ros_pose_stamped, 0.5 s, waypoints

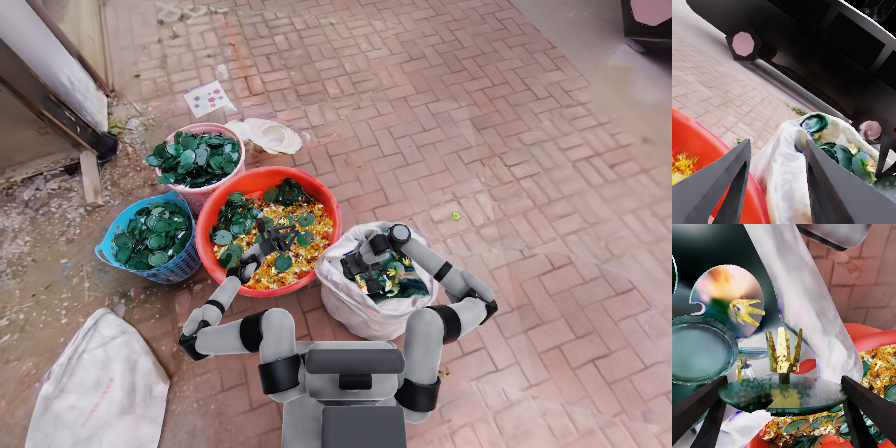R 344 -51 605, -1 21 -98, -31 93 20, 76. L 501 158 626, 49 -86 13, -77 -36 53, 37. Camera -86 42 1755, 47 -3 -88, -5 -100 1
right_pose: {position: {x: 0.3444, y: -0.0509, z: 0.6050}, orientation: {x: -0.159, y: 0.982, z: 0.106, w: 0.012}}
right_gripper: {position: 0.0761}
left_pose: {position: {x: 0.5010, y: 0.1578, z: 0.6264}, orientation: {x: 0.641, y: -0.158, z: 0.520, w: 0.543}}
left_gripper: {position: 0.0371}

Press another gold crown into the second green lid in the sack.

right_pose: {position: {x: 0.3616, y: -0.0971, z: 0.6060}, orientation: {x: -0.195, y: 0.980, z: 0.010, w: 0.043}}
right_gripper: {position: 0.0655}
left_pose: {position: {x: 0.5006, y: 0.1573, z: 0.6272}, orientation: {x: 0.639, y: -0.158, z: 0.523, w: 0.542}}
left_gripper: {position: 0.0381}
